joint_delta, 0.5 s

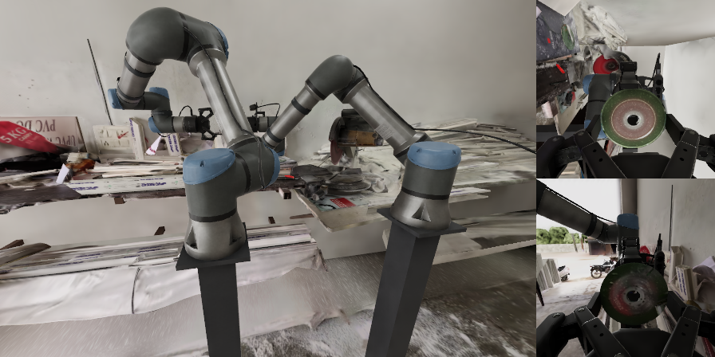R joints -43 -137 -88 44 128 -1, 526 293 288, 9 100 -1, 100 -9 -1, 86. L joints -53 -122 -80 -158 42 89, 525 291 292, -9 -100 0, 0 0 100, 85. Camera -453 258 312, 94 -18 -29, -19 -98 -1

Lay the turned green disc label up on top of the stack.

R499503498501501500492 L501500500500501500502
